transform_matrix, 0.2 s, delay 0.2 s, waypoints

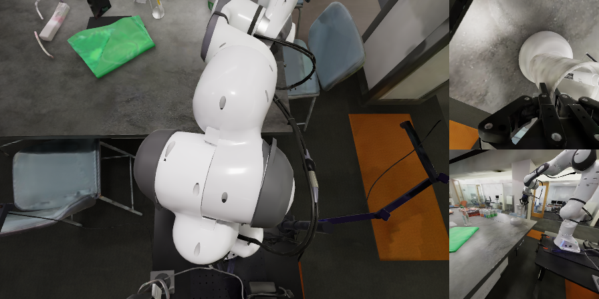R 532 -136 237, 18 13 -97, 83 50 22, 10. Camera -14 -14 903, 31 -2 -95, -6 -100 0
matrix: -0.520 0.834 0.182 0.532 0.854 0.504 0.130 -0.136 0.017 0.223 -0.975 0.237; gripper: 0.010

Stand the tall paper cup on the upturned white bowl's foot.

matrix: -0.492 0.852 0.177 0.554 0.870 0.483 0.095 -0.129 -0.004 0.201 -0.980 0.239; gripper: 0.000
